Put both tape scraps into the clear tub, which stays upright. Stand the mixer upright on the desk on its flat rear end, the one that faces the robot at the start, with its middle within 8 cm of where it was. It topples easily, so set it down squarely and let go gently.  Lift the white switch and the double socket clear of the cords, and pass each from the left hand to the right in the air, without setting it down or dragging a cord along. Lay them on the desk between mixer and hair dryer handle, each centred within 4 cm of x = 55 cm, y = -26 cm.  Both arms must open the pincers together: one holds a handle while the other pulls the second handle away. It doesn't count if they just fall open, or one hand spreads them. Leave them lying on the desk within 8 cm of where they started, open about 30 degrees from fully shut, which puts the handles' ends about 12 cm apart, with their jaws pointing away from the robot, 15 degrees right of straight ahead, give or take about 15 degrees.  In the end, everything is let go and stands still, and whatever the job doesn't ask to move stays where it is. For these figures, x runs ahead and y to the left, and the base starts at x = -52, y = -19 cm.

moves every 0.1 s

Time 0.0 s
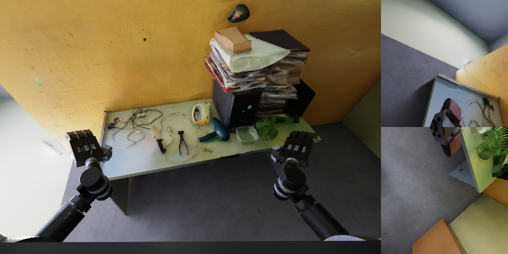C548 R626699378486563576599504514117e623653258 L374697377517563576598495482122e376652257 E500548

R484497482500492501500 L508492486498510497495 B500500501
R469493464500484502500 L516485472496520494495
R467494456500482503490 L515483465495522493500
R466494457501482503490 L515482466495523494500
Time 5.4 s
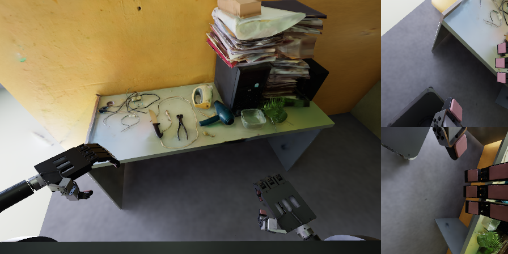C549 R572689314422555530544514589047e659641211 L403671329584552483510456411110e302603243 E500549

R500512499e501512500 L500512500e499511500
R500506499e501506500 L500506500e499505500
R500503500e500504500 L500503500e499503500
R501503500e501504499 L500503500e499504500
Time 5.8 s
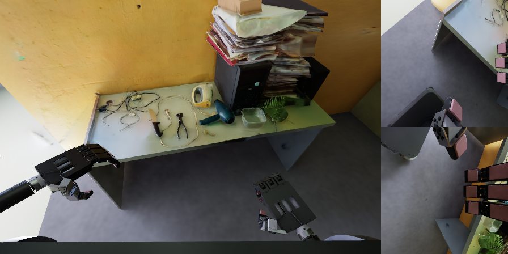C548 R573689317421554529543514589047e662640217 L403671329584552485511456411110e305604242 E500549

R500503500e501505499 L500503500e499504500
R500503500e501506500 L500503500e499504500
R500503500e501507499 L500503500e498504501
R500503500e501505499 L500503501e499504500
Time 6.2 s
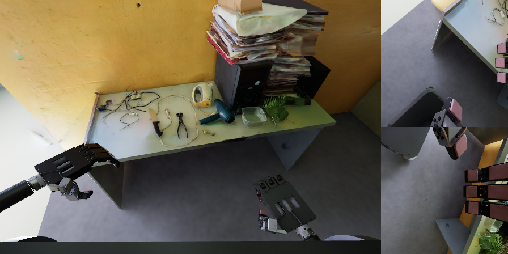C548 R573688317421555529543514589047e662640216 L403670330584552485511456411110e305603242 E500549

R500503500e501504500 L500503500e499503500
R500503500e501505500 L501503499e499503500
R500503500e501505499 L500503500e499504500
R500504500e500504499 L499503501e499503500
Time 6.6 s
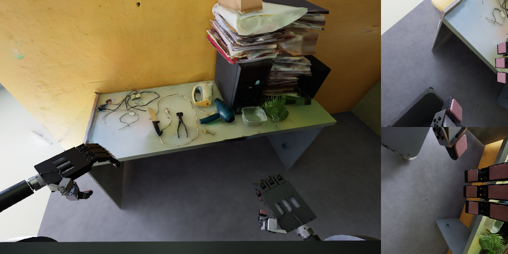C548 R573686314422554530544514589047e661638212 L404668328584552484510456411110e304601242 E500549

R500503500e500503499 L500503500e500503500
R500503499e501504500 L500503500e499503500
Re501504500 L501502499e499503500
Re501504499 Le499502501
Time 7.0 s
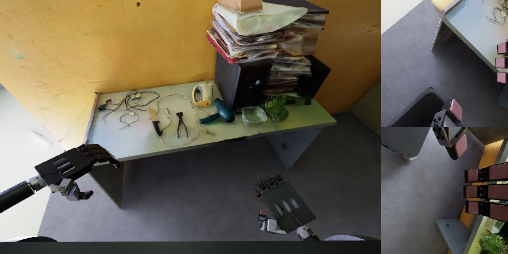C548 R573687314422554530544514589047e661638212 L404669328584552484510456411110e305602241 E500549

Re501504499 Le499501501
Re501504500 Le499501501
Re501504500 Le499502500
hold
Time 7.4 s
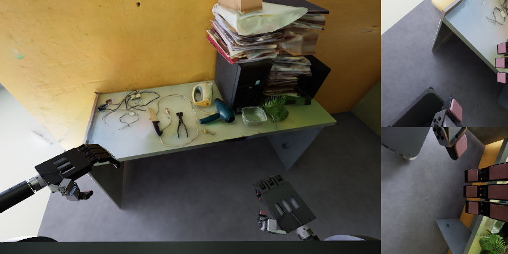C548 R573687314422555530544514589047e661638212 L404669328584552484510456411110e305602241 E500549

hold
hold
hold
B504502497
